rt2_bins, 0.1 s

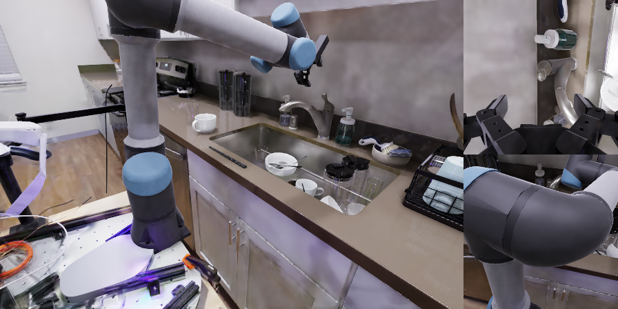R 687 -1 310, 76 1 -65, -65 -1 -76, 85. Camera -141 -517 426, 56 70 -45, 78 -63 0

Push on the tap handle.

1 128 128 128 128 128 128 0
